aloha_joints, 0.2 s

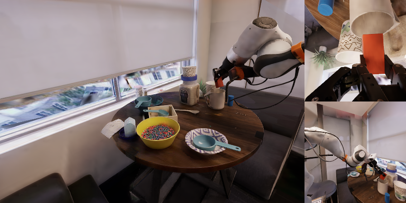R joints -5 -6 -11 -127 -43 157 55, 624 -187 170, 56 -39 -73, 57 82 0, 31. Camera 299 618 392, 68 -63 -38, -70 -71 -8
[-0.081, -0.110, -0.190, -2.223, -0.746, 2.747, 0.956, 0.35]

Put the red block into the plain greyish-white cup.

[-0.081, -0.103, -0.189, -2.225, -0.758, 2.753, 0.970, 0.00]
